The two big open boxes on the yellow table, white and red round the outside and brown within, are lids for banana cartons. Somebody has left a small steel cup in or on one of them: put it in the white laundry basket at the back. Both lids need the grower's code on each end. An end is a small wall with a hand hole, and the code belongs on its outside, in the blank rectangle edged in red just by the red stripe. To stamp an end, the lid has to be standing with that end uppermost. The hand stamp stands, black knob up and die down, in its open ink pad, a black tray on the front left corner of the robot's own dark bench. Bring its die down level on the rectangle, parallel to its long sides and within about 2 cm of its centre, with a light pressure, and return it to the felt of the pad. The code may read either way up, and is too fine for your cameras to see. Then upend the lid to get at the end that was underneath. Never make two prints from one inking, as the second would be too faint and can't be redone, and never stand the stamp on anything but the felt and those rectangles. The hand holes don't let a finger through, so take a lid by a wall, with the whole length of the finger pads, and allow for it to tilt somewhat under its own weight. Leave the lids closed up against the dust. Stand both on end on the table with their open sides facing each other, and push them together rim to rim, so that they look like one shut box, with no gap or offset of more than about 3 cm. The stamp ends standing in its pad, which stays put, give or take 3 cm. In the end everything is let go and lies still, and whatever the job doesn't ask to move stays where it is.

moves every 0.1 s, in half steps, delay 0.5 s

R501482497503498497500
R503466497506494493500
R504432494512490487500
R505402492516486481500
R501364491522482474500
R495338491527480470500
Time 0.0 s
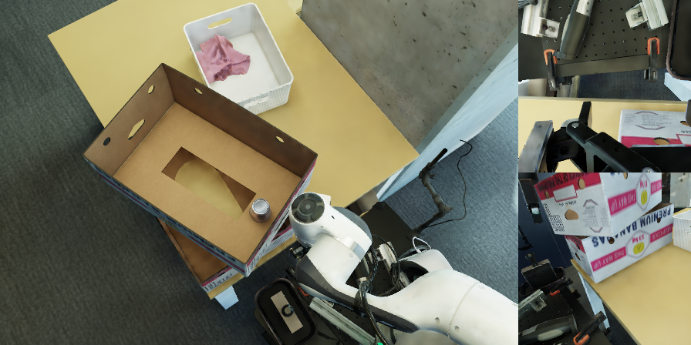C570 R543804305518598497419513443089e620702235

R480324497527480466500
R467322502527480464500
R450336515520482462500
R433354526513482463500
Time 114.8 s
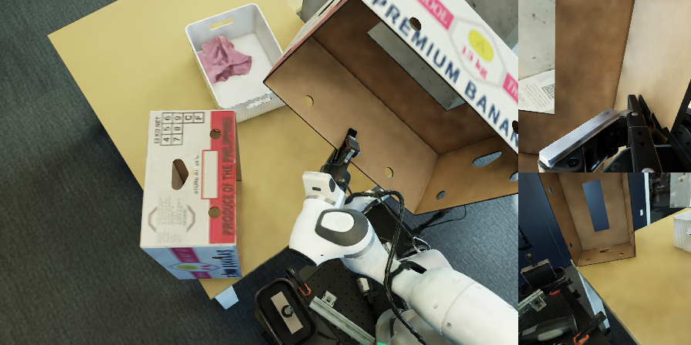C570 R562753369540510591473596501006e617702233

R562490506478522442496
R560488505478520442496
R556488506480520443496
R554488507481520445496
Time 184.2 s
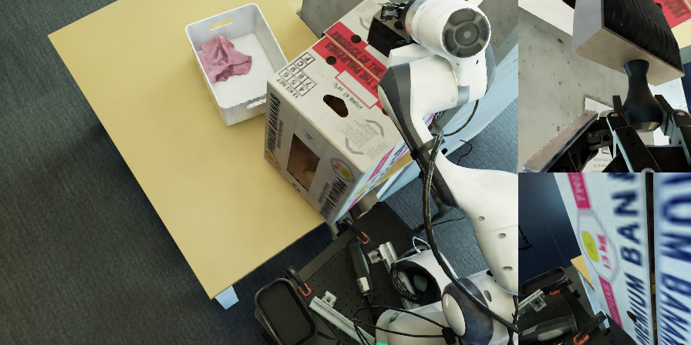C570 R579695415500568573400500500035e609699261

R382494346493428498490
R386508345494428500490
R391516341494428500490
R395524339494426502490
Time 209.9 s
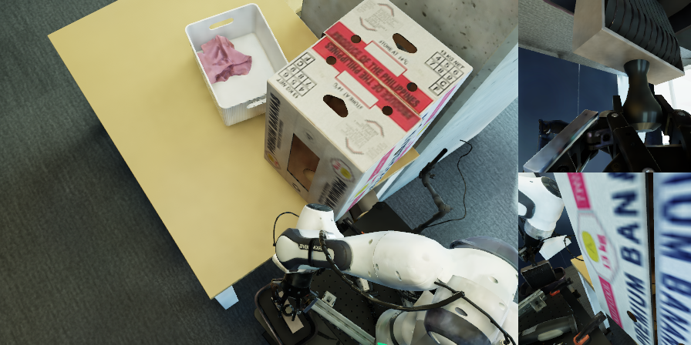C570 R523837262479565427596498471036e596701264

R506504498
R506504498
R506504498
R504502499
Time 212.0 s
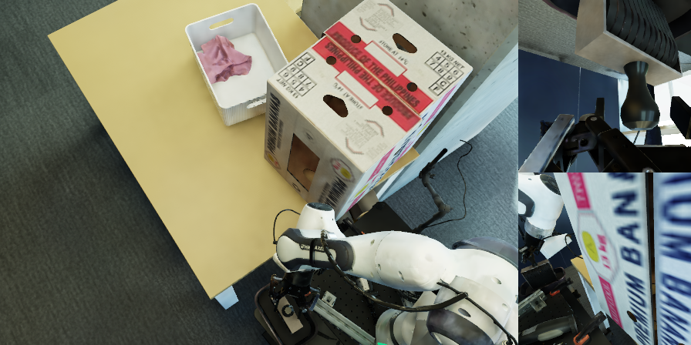C570 R523836265479566428596500472065e598701264

R517414506497500493500
R519432504497500493500
R519454504497500493500
R519468505496500491500
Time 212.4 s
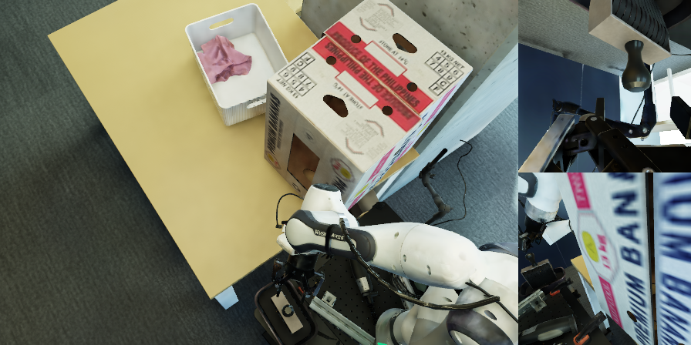C570 R524823273477566428596502472065e607700261

R519478505496500491500
R520482507496500491500
R520484507496500491500
R520484507496500491500
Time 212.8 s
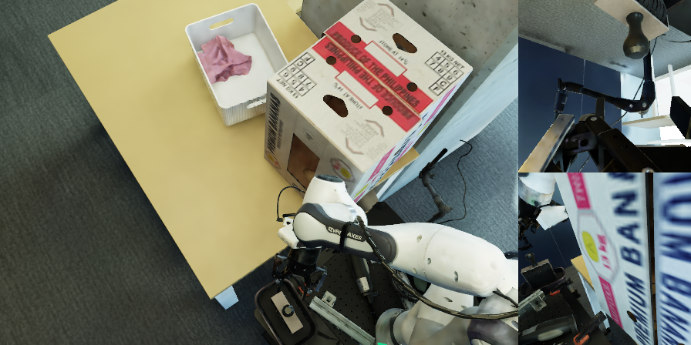C570 R524812274477566428596503471065e615699258

R514484508497500493500
R508488505
R503492503
hold
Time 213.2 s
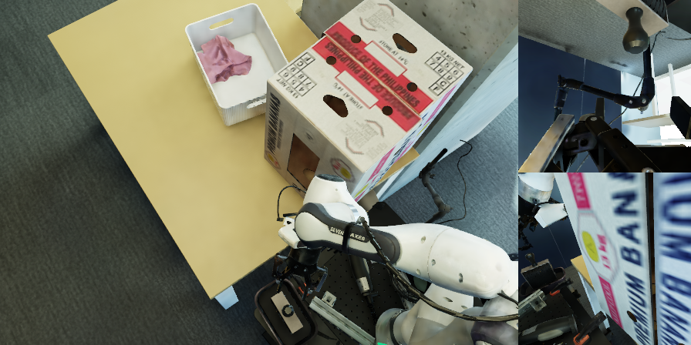C570 R524810274477565428596502471065e616699257

hold
hold
hold
hold
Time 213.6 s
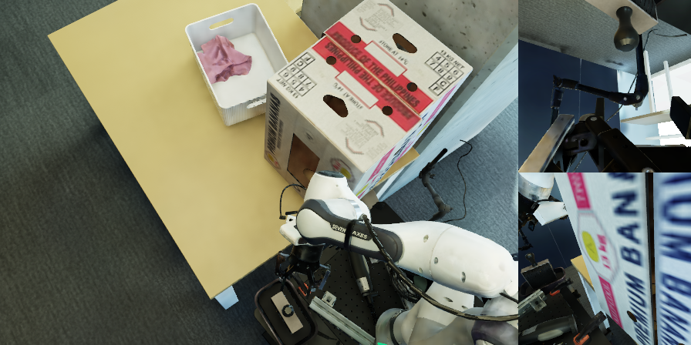C570 R526808275479565427596499471065e616699257

hold
hold
hold
hold
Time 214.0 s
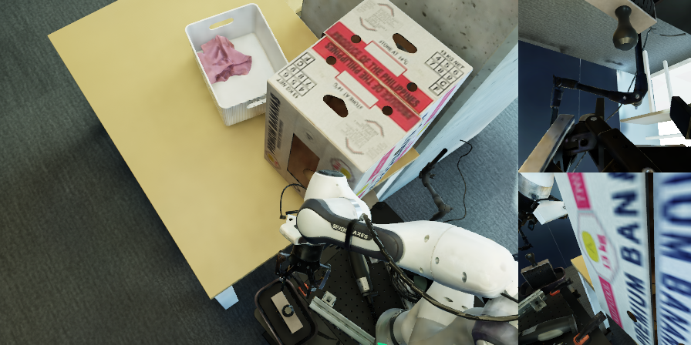C570 R527808275479565427596498471065e617699257

hold
hold
hold
hold
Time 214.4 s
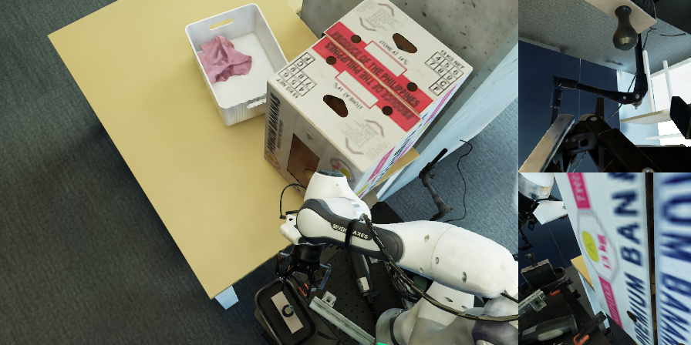C570 R527808275479565427596498471065e617699257

hold
hold
hold
hold
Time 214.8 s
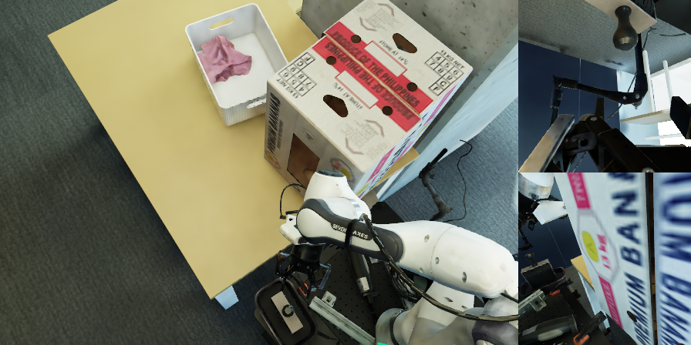C570 R527808275479565427596498471065e617699257

hold
hold
hold
hold
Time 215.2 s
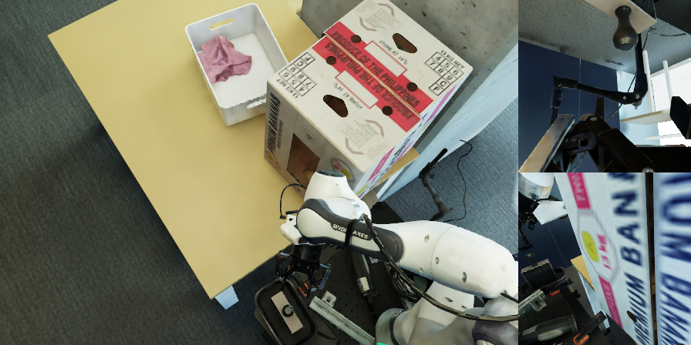C570 R527808275479565427596498471065e617699257

done
